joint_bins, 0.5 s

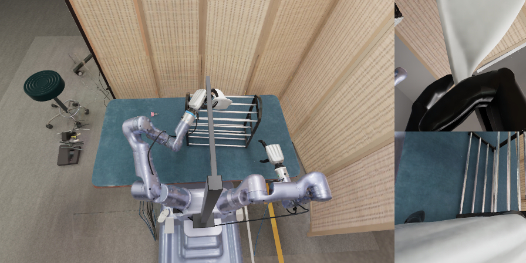R joints -2 -60 1 -98 -102 95 -4, 285 -349 232, 40 57 -72, 84 10 54, 105, tips -16 70 138, -19 160 139, -24 80 84, -36 82 69, -52 83 59. L joints -102 -63 -4 -117 26 88 -14, 436 -78 516, -4 -100 -2, 81 -4 58, 19, tips 16 97 107, 38 114 136, 33 81 83, 46 84 68, 62 83 58. Camera -193 31 1306, 49 -1 -87, 0 -100 1

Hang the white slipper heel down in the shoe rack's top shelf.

128 128 128 128 128 128 128 254 128 128 128 128 128 128 128 128 128 128 128 128 128 128 128 145 67 146 180 165 160 130 0 128 128 128 128 128 128 128 128 128 128 128 128 128 128 128
